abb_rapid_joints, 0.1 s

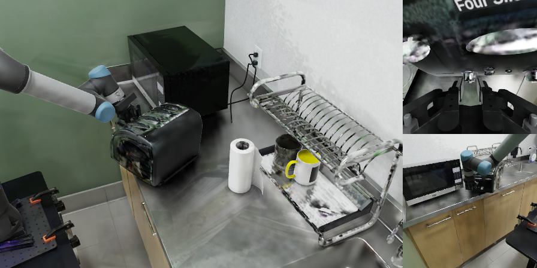R joints -172 -67 109 -149 -112 81, 610 131 63, 33 -33 -88, -93 -28 -24, 22. Camera 122 -1112 1009, 44 67 -60, 83 -55 0
MoveAbsJ [-171.8,-67.4,108.6,-148.9,-111.8,81.2], vmax, fine, tool0;
g_MoveTo 22.4;

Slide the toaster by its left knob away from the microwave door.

MoveAbsJ [-173.1,-66.8,108.1,-148.6,-111.7,81.2], vmax, fine, tool0;
g_MoveTo 0.0;
